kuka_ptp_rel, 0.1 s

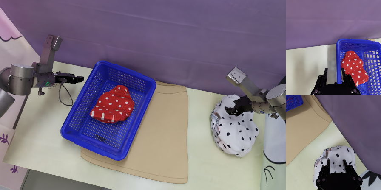R joints 111 53 -126 -88 65 42 37, 495 -241 146, 19 29 -94, 84 -55 0, 40. L joints -31 83 35 -104 -109 52 12, 460 360 155, 49 -31 -81, -14 -95 28, 40. Camera 113 7 1063, 35 9 -93, 25 -97 0

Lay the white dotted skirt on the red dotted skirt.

R: PTP_REL {A1 0.09, A2 0.23, A3 -0.26, A4 0.28, A5 -0.34, A6 -0.31, A7 0.38}
R: GRIP(40.3)
L: GRIP(40.0)
